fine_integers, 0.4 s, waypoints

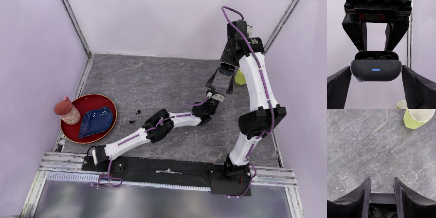R 440 -260 305, 68 -24 -69, -35 -94 -2, 31. L 386 -243 279, 61 -24 75, -38 -93 1, 68. Camera -191 6 919, 50 3 -87, 7 -100 1
44001,-26017,30513,27352,-5007,11695,3066,38615,-24272,27939,9715,-1796,25923,6796

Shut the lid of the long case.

41710,-25606,30682,27595,-5336,10954,3002,38555,-24321,27968,9732,-1807,25939,2748
